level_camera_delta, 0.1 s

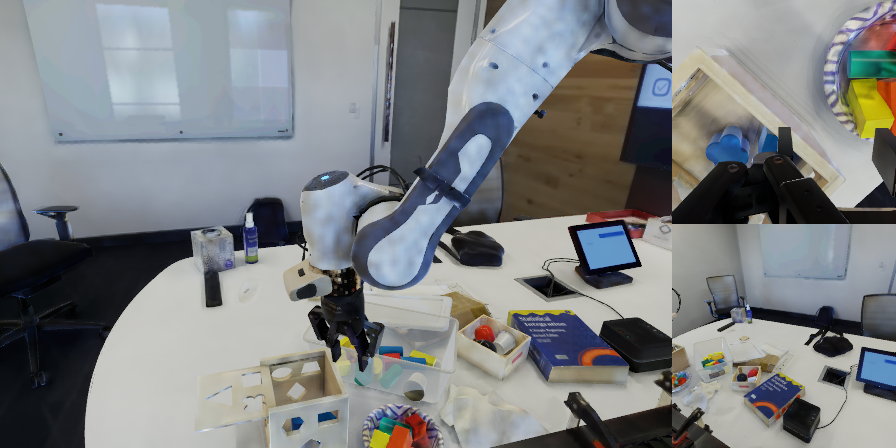R 35 479 588, 14 99 9, 85 -7 -52, 51. Camera 667, 1 35 94, 100 -2 0

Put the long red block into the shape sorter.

R572522479485502503499
